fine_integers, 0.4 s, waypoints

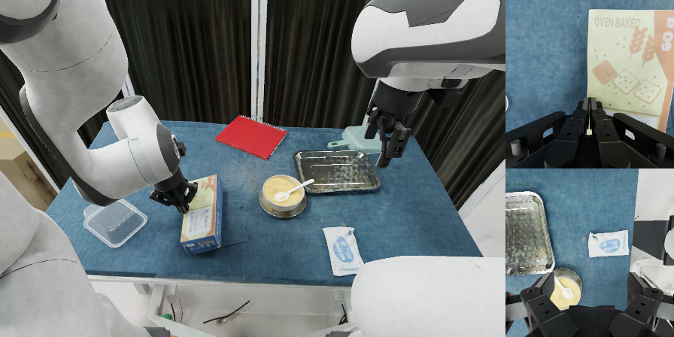R 329 -254 293, -2 0 -100, -100 1 2, 85. L 347 181 58, 2 -19 -98, 7 -98 19, 1. Camera -129 4 686, 71 -1 -71, 1 -100 2
32910,-25406,29288,21939,-22259,-277,8497,34719,18144,5789,29490,1071,137,128

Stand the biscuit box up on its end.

32908,-25407,29287,21939,-22258,-278,8500,34727,17589,6101,29407,1052,85,1
